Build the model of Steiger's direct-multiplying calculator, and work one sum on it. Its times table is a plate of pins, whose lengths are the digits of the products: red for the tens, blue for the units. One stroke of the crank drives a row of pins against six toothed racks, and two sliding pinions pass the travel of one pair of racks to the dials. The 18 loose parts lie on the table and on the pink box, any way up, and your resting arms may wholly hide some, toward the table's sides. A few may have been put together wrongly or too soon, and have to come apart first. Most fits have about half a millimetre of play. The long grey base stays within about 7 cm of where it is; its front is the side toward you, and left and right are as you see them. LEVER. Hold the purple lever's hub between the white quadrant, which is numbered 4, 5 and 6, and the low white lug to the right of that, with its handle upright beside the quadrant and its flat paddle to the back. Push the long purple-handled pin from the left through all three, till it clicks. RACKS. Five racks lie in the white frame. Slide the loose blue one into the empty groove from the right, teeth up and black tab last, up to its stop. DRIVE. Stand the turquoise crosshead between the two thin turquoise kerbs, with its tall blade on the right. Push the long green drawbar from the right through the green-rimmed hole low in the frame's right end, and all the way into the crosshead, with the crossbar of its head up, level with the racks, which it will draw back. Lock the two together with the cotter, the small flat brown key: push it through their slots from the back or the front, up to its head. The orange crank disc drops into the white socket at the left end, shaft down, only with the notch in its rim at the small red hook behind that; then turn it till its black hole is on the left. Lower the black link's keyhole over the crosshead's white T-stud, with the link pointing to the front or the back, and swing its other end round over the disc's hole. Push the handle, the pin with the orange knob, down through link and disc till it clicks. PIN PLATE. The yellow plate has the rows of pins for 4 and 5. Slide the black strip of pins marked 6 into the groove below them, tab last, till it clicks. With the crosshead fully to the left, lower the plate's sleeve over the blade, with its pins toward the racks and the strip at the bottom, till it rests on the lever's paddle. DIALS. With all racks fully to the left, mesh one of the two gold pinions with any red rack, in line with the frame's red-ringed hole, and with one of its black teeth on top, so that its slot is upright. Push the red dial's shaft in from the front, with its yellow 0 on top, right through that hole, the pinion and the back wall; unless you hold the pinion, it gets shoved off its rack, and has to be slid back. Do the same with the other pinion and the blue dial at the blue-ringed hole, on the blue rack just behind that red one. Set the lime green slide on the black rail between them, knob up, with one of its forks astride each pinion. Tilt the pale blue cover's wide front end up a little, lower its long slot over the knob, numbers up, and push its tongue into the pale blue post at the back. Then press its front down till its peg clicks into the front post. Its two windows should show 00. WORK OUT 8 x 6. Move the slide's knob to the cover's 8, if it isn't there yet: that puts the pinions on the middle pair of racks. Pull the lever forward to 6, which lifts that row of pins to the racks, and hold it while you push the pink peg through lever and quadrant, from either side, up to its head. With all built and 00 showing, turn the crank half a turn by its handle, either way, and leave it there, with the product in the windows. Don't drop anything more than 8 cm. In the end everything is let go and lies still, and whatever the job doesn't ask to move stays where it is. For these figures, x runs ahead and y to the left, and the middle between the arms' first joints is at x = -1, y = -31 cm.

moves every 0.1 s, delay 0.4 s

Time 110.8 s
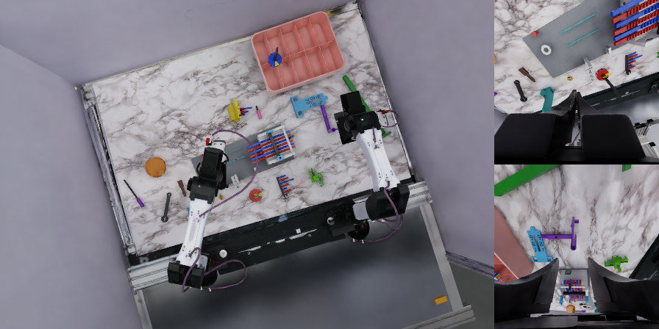C586 R585836306521597515529508405058 L477826260513596526599486499000

R502511499
R502508500
R501506501
R500504501
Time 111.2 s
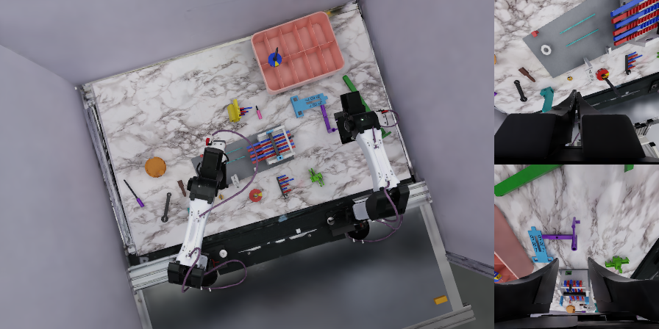C586 R585837307522596515529508405058 L477826260513596526599486499000

R500504500
R500503500
hold
hold
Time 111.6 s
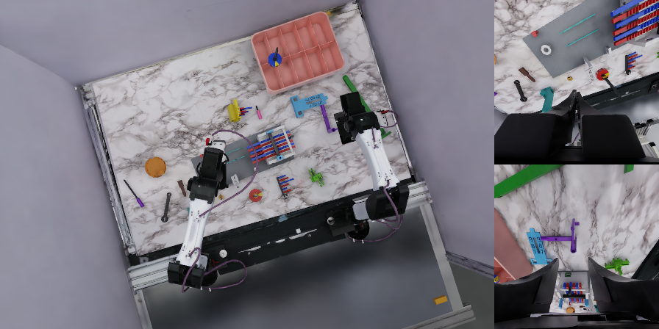C586 R586838307522596515529508405058 L477826260513596526599486499000

hold
hold
R500503503501500500485
R501506507502499500485
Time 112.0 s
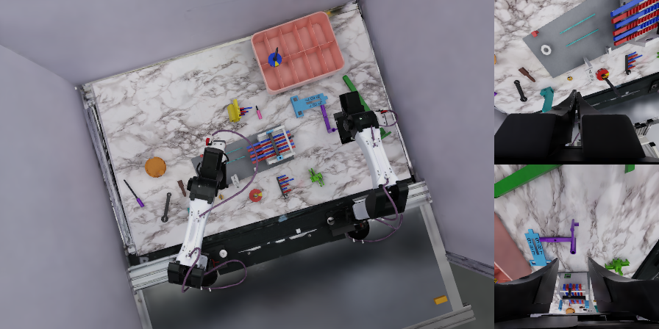C586 R586839307523596514529507405058 L477826260513596526599486499000

R503514508502499500474
R504520509501499500484
R506525507500500500489
R505525507
R505522505
